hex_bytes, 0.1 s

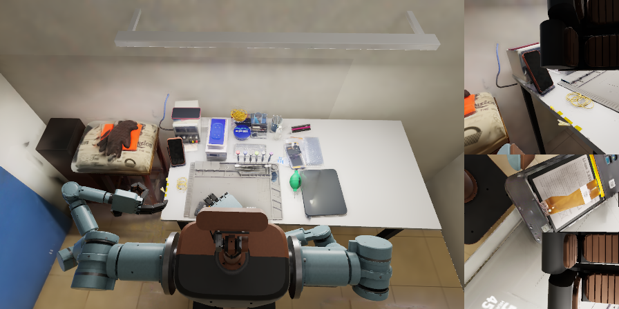R -74 1252 479, 1 100 -4, 23 -4 -97, 116, tips -77 -51 121, -111 -182 109, -87 -196 105, -14 -81 61, 5 -92 53. L -407 1146 540, 4 39 92, 100 -2 -4, 147, tips -81 47 121, -118 210 87, -92 222 82, -12 82 61, 8 92 53. Camera 1271, -1 84 54, 100 1 0

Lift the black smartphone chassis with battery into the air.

81B7E17FB8017FD815336800800800800800800800800800800800800800800800800800800800800800008800800800800800800800800800800800800800800800
